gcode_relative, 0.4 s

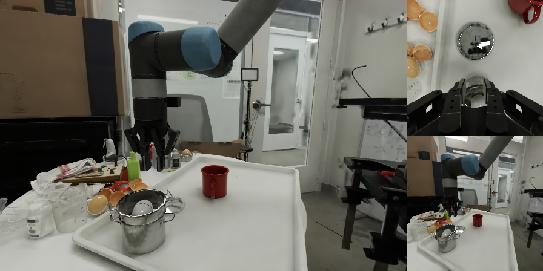R 586 102 157, 1 -3 -100, -99 -17 -1, 26. Camera 296 481 309, 38 -91 -18, -92 -39 0

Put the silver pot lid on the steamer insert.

G91 G1 X7.5 Y-49.0 Z-66.4 A1.2 B0.0 C-4.8 S26.3
